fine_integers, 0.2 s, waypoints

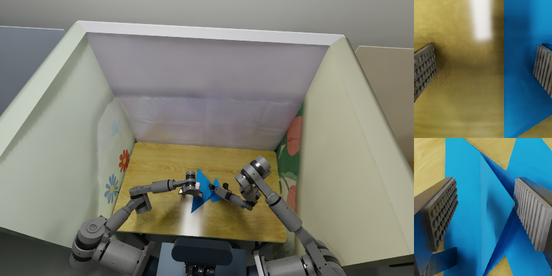R 421 -22 51, 53 51 -68, -4 -79 -61, 44. L 366 108 10, 1 4 -100, -10 -99 -4, 71. Camera -82 -10 1306, 56 4 -83, 8 -100 1
42111,-2174,5088,-24101,2796,-6714,4398,36596,10848,980,-30934,1510,-112,7066

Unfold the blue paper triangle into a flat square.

42074,-2068,5089,-24077,2774,-6723,0,36590,10872,982,-30921,1485,-99,6990
